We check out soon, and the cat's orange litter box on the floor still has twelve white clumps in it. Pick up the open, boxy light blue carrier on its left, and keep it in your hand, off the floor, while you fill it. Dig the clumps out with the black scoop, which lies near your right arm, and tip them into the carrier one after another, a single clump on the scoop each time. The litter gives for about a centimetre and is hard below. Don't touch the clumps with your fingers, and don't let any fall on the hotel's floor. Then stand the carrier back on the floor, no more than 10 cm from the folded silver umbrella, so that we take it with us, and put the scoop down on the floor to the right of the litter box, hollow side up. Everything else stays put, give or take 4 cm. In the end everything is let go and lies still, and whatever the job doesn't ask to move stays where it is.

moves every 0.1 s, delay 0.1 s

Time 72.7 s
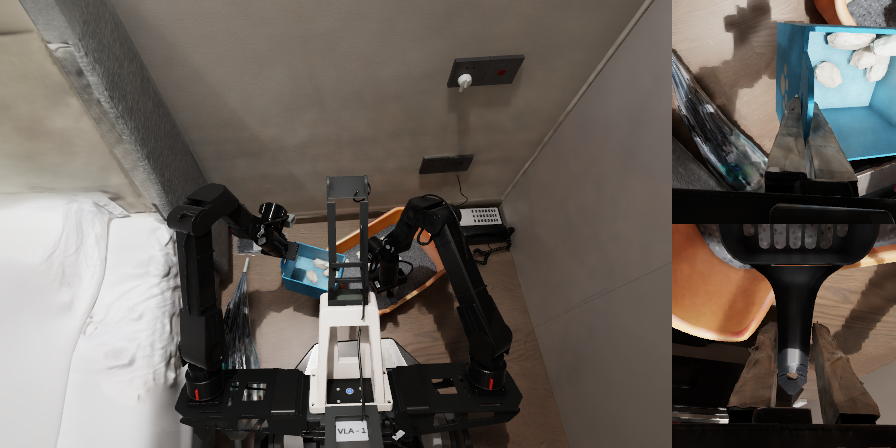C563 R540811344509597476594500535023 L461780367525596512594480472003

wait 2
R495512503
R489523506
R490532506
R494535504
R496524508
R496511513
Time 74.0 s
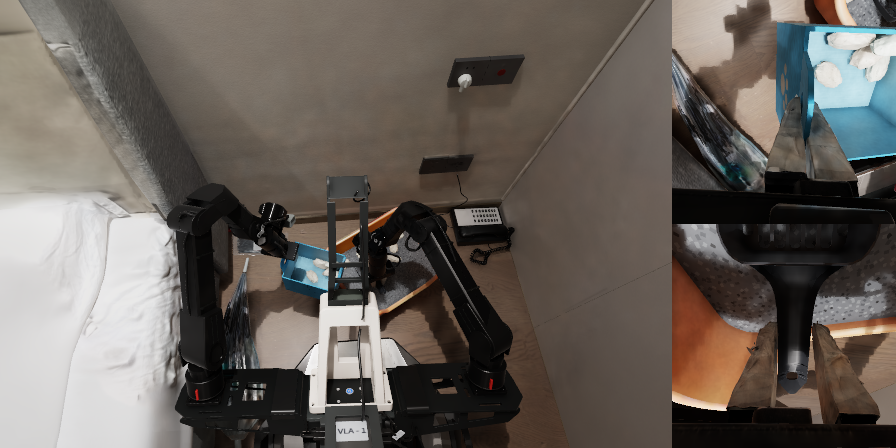C563 R533825358508598479594500535023 L461780367525596512594480472003

R498502503
R501497494507500502490
R502493489513501504490
R502477481510504503490
R499463483508507503490
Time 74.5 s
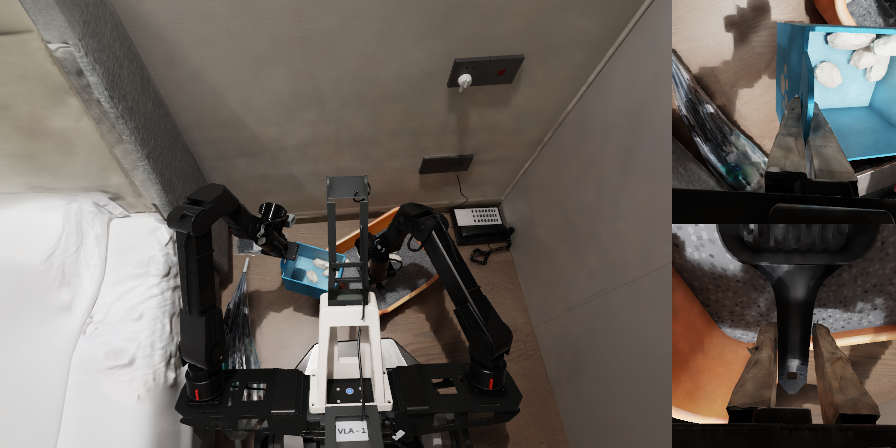C563 R534824354505599490594498533023 L461780367525596512594480472003

R495451484506510502490
R494444483504512502490
R493441482502512502490
R494441484503512502490
R494441484503512502490
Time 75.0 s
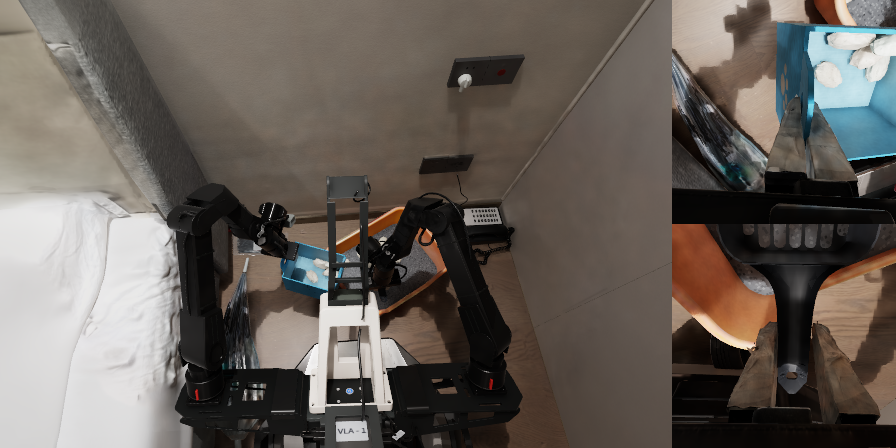C563 R533800345503600495599497510023 L461780367525596512594480472003

R494441483502512502490
R493441484502512502490
R493442484502512502490
R494442485502511502490
R494443485502511503490
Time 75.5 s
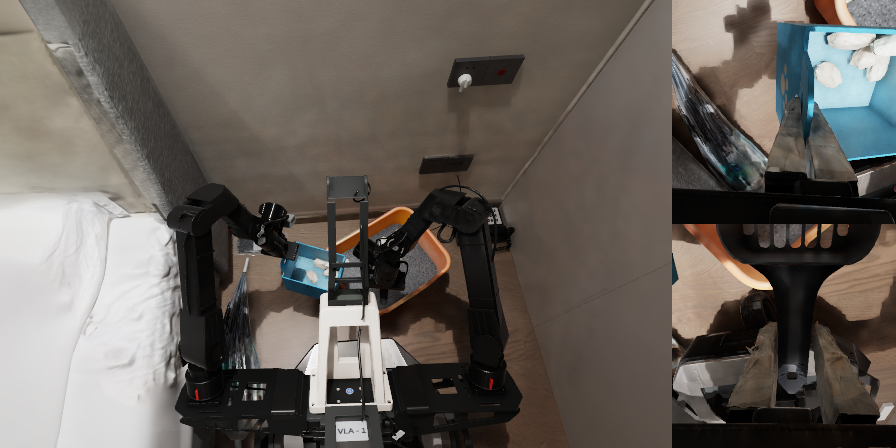C563 R532773335503600496599496486023 L461780367525596512594480472003

R493443487503511503490
R493443487502511503490
R494464493501505503490
R495485498501499503490
R499497500
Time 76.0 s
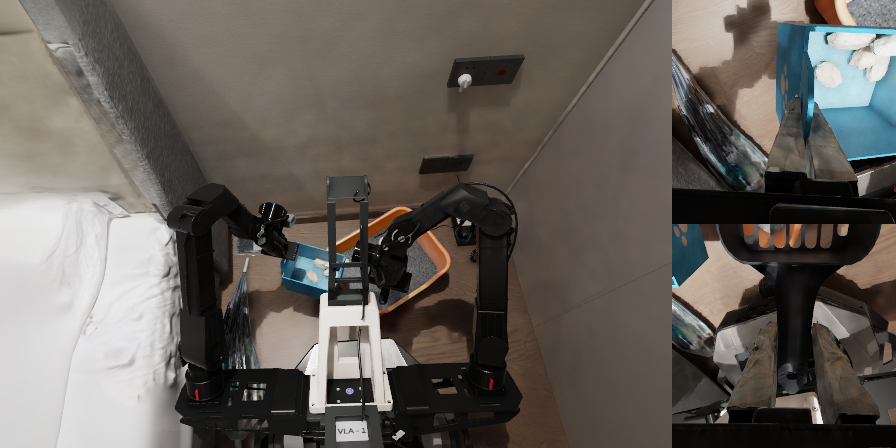C563 R530754331500600498595500470023 L461780367525596512594480472003

hold
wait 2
R496496501498500501490 L514500501
R493494503496500502490 L529500501
R491493504496500503490 L540500499
R492493504496500503490 L541500500
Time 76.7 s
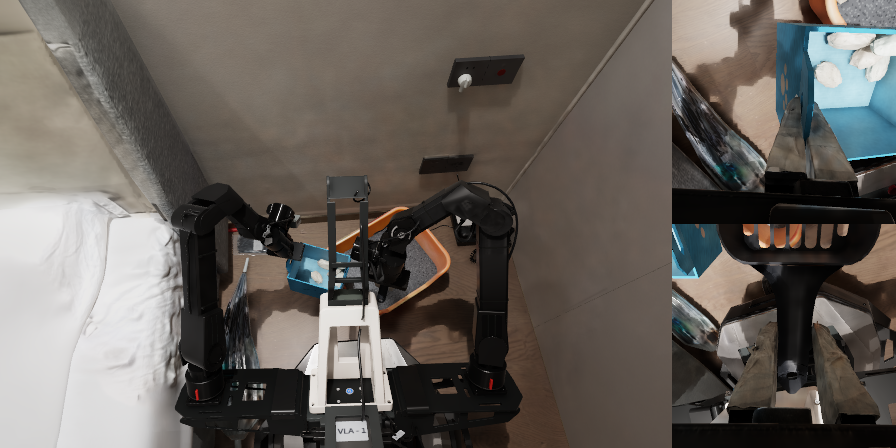C563 R528752331497600495596501471023 L469780366524596512594480472003

R492493504495500503490 L540500501
R491493505495501503490 L540500501
R492493505495501503490 L540500500
R492493504495500503490 L540500501
R492494505495500503490 L539500501
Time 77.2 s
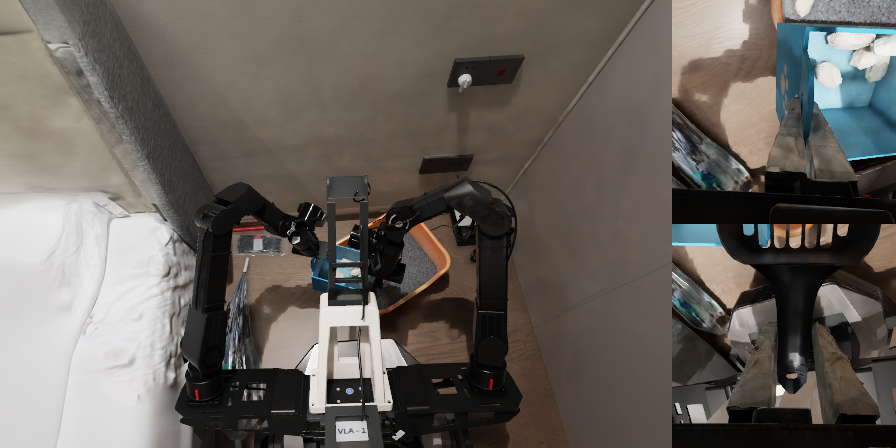C563 R524748333492599486596504472023 L487780367524596512594480472003

R492494505495500503490 L538499501
R494498505493501503490 L533499501
R496501504492500504490 L529499501
R500508505490500505490 L520499501
R503514505487500506490 L515499500
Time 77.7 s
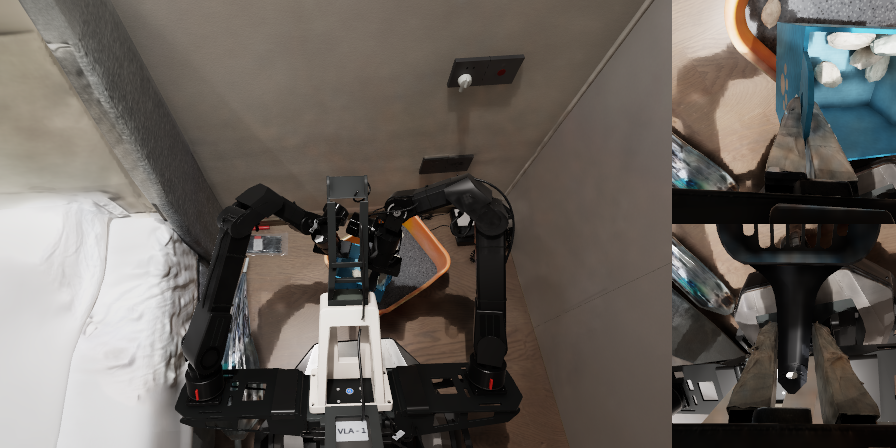C563 R521747334486595472596507474023 L501781368525596512594480471003

R507521507485501506490 L509499500
R510525508484502506490 L506499501
R510522510483502506490 L503499501
R510517511483501505490 L502499501
R509510515482500504490 L502499500
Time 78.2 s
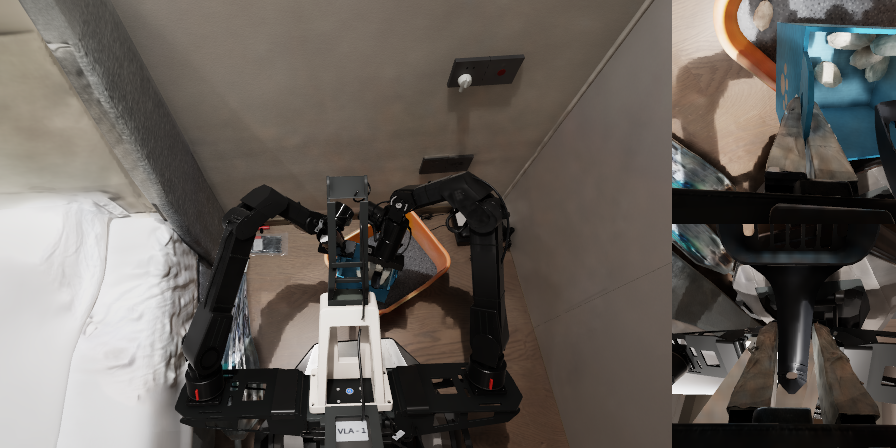C563 R524755337474580446595513473023 L503781368525596511594480471003

R508505516481500504490 L502499500
R506505516483500503490 L502499500
R505505514485500502490
R501497507494500499490
R498489500503501496490
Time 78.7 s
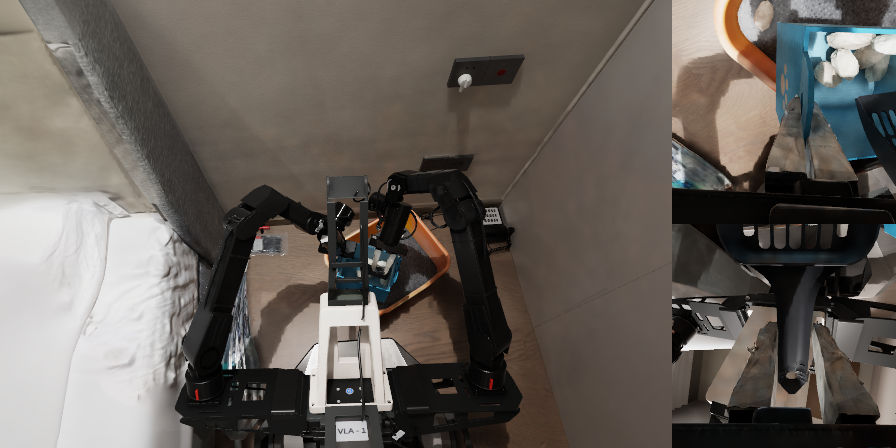C563 R526756343472563428595511472023 L503781368524596512594480471003

R495474495511501495490
R492464494517501495490 L500499501
R491461494518501496490 L496499500
R491463493517501497490 L491499500
R493473494514500497490 L483500500
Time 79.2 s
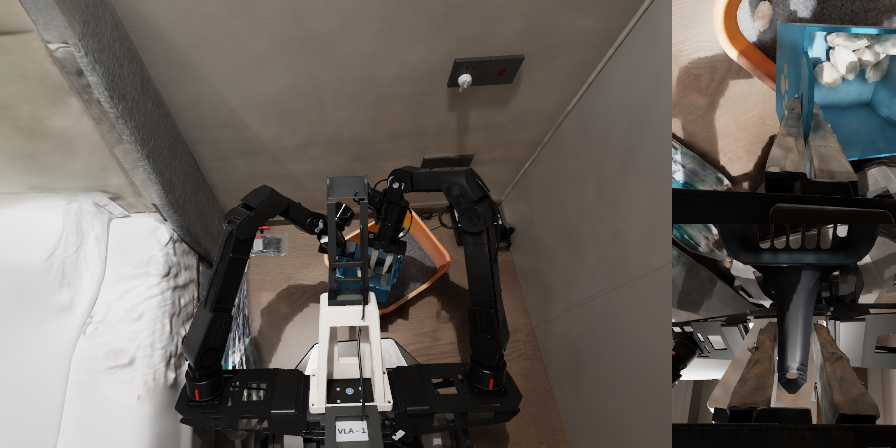C563 R524743341481583447596504471023 L503780367525596512594479471003

R494480493511499498490 L476501501
R498490494507500498490 L469501500
R500497493504500498490 L465500500
R502502495503500498490 L461500500
R502503495503500498490 L460501499
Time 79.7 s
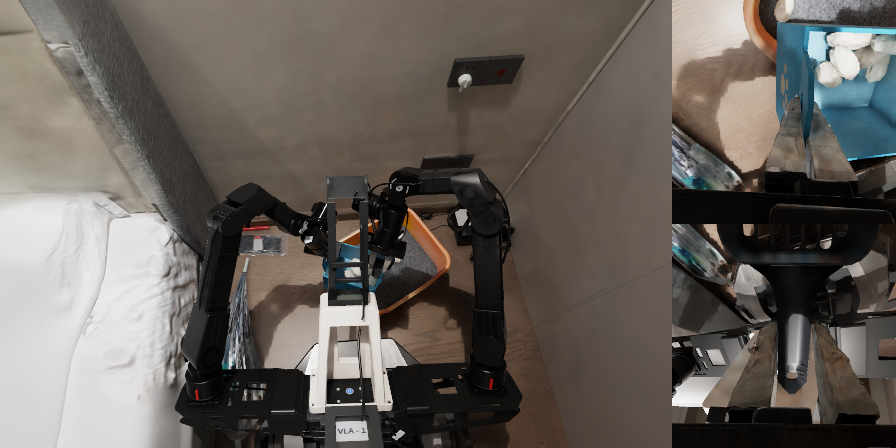C563 R524739338485590458596503473023 L489780367525596512593479471003

R503504496503501498490 L459501499
R502504496503500498490 L459501498
R503505496503500498490 L460501498
R502506495502500498490 L461501499
R504510497502499498490 L470501499
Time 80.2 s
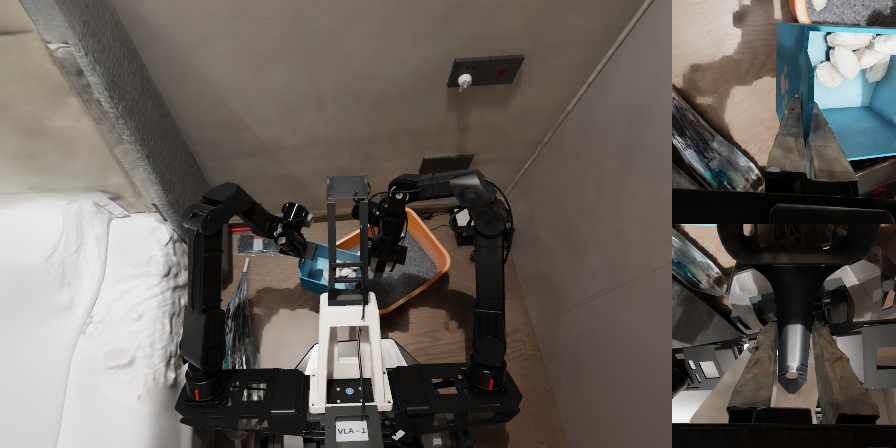C563 R525742336489592463596501473023 L472780366525596512593479471003

R504514499502497499490 L478501498
R506521502502495499490 L489501498
R507526504502493499490 L494501498
R508531505501492498490 L497501498
R509534506501491498490 L497501498
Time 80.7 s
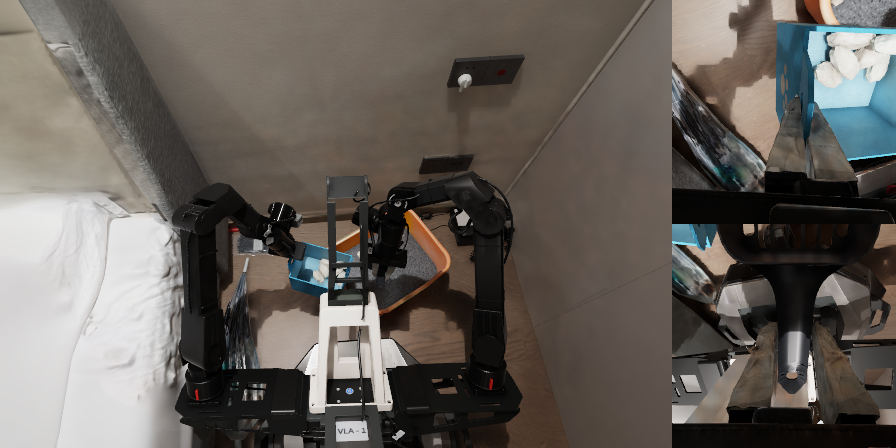C563 R527751338492594466599502484023 L467780366525596512594480472003

R510535507501491498490 L497501498
R510535507501491498490 L497501498
R510535507501491499490 L498500499
R510535507500491499490
R511535508500492498490
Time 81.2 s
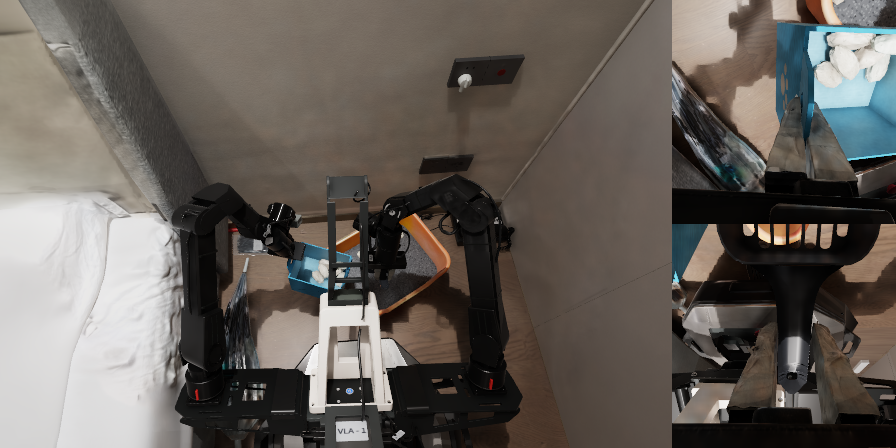C563 R531767342499595468600503504023 L466780366524596512594480472003

R510535508501491498490
R510536508501491498490
R510536508500491499490
R511536509500491499490
R511535510501491499490
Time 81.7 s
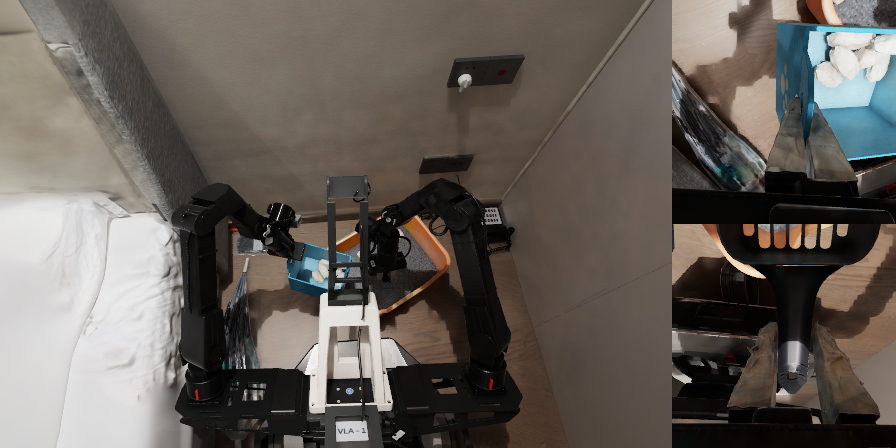C563 R535784346505595471597502523023 L466780366524596512594480472003

R510535511501491499490
R509535512501491499490
R509536512501491498490
R509536512501491499490
R509533511501492499490
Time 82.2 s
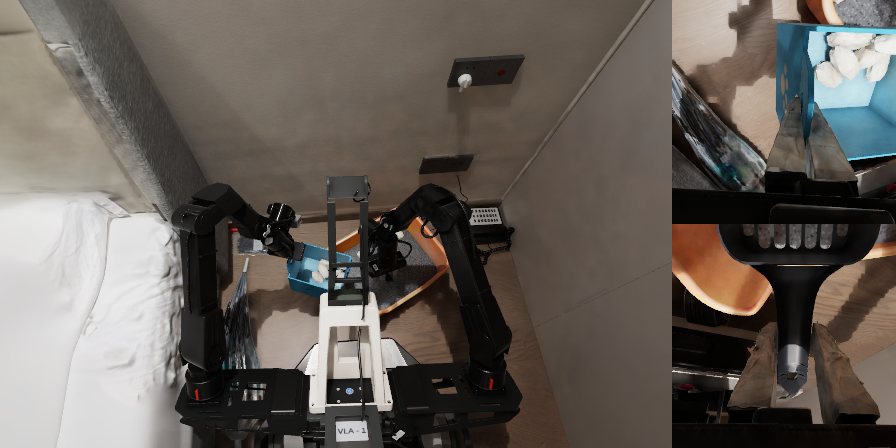C563 R539800353510596475591501541023 L466780366524596512594480472003

R508529509501494499490
R506524507500495499490
R504514504
R503511504500498500490
R503511505501497500490
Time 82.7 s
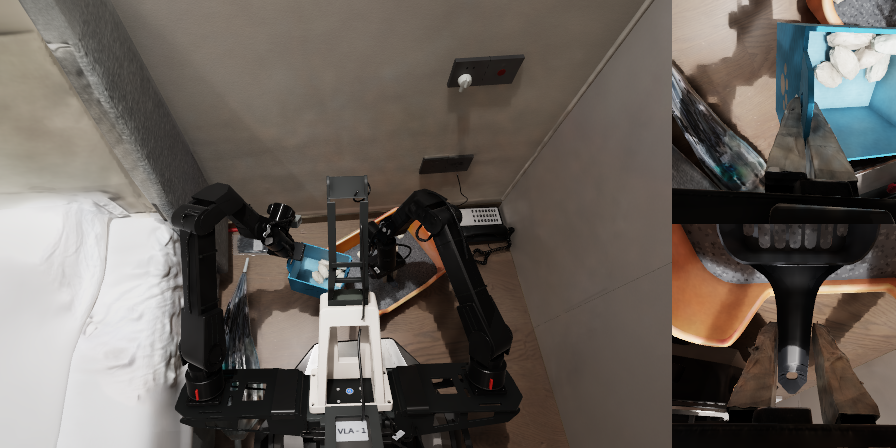C563 R541809356513596476587501549023 L466780366524596512594480472003

R503511506501498500490
R503510504501498500490
R503510503
R503509503500499500490
R503508504500498500490
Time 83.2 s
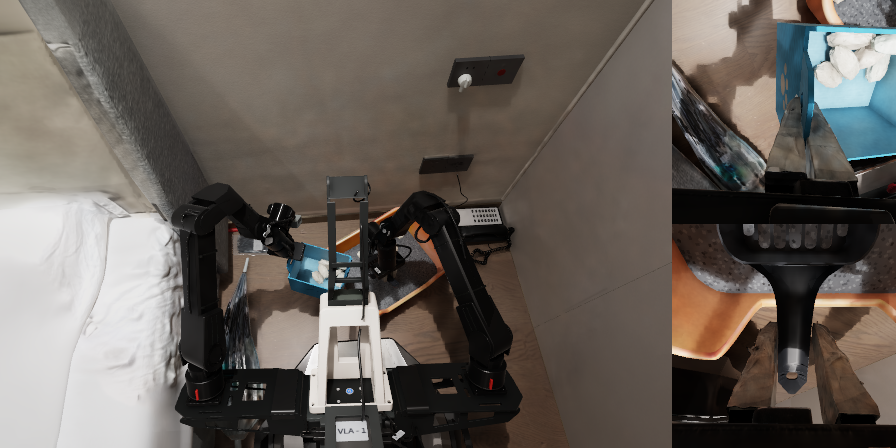C563 R542813358514597478585500553023 L466780366524596512594480472003

R502508504
R501505503
R501503501
hold
hold
